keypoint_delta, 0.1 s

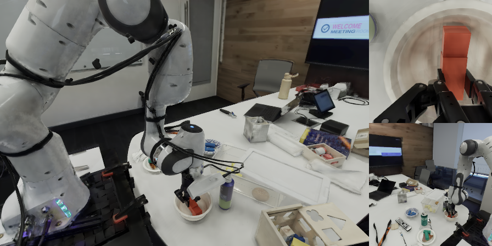R 16 616 499, 0 100 0, -86 0 -51, 29. Camera 652, -1 46 89, 100 2 0

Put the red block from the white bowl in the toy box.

R490463497474500484524500513
